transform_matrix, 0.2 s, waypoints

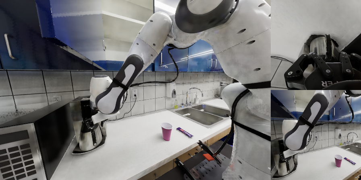R 471 506 201, 32 15 -94, -43 90 -1, 52. Camera -48 442 497, 92 -37 -13, -38 -93 -4
matrix: -0.846 -0.427 0.320 0.471 -0.401 0.904 0.146 0.506 -0.351 -0.005 -0.936 0.201; gripper: 0.052

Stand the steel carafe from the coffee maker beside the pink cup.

matrix: -0.862 -0.308 0.403 0.477 -0.279 0.951 0.130 0.535 -0.424 0.000 -0.906 0.189
